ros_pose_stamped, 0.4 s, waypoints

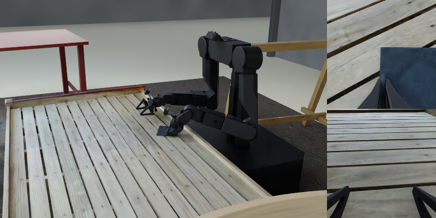R 435 -247 51, 92 -5 -40, -5 -100 1, 99. L 368 55 16, 57 -29 -77, -46 -89 0, 8. Camera 1004 1679 794, -33 -88 -34, -94 35 0
right_pose: {position: {x: 0.4351, y: -0.2467, z: 0.0506}, orientation: {x: 0.836, y: -0.018, z: 0.548, w: 0.018}}
right_gripper: {position: 0.0994}
left_pose: {position: {x: 0.3678, y: 0.0548, z: 0.0162}, orientation: {x: 0.914, y: -0.223, z: 0.329, w: 0.080}}
left_gripper: {position: 0.0084}

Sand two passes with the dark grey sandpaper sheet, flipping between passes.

right_pose: {position: {x: 0.4351, y: -0.2467, z: 0.0504}, orientation: {x: 0.836, y: -0.018, z: 0.548, w: 0.018}}
left_pose: {position: {x: 0.3638, y: 0.1184, z: 0.0181}, orientation: {x: 0.914, y: -0.221, z: 0.332, w: 0.079}}
left_gripper: {position: 0.0000}
